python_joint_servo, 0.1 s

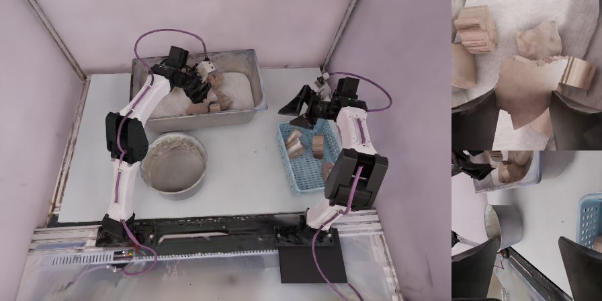R joints -14 94 75 -41 -54 14, 370 -253 209, 49 71 -50, 5 -60 -80, 83. L joints -20 135 127 -44 26 36, 529 57 139, 38 -61 -70, -89 -45 -9, 60. Camera -158 -29 966, 46 -1 -89, -1 -100 1
right.servo_j([-0.251, 1.648, 1.310, -0.708, -0.948, 0.236])
right.gripper.move(0.083)
left.servo_j([-0.346, 2.364, 2.219, -0.768, 0.455, 0.635])
left.gripper.move(0.060)

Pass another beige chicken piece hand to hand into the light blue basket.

right.servo_j([-0.187, 1.759, 1.445, -0.643, -1.031, 0.282])
right.gripper.move(0.084)
left.servo_j([-0.367, 2.290, 2.201, -0.691, 0.481, 0.678])
left.gripper.move(0.049)
